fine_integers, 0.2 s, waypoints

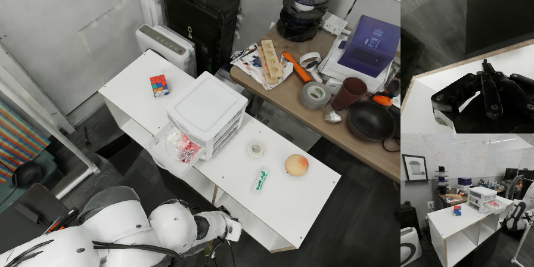R 571 -279 33, 41 -20 -89, 42 91 -1, 4. Camera 359 -278 1142, 35 29 -89, 64 -76 0
57119,-27911,3328,5712,26103,-1532,425

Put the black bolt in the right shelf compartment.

62578,-29937,3143,5275,25024,-1540,18
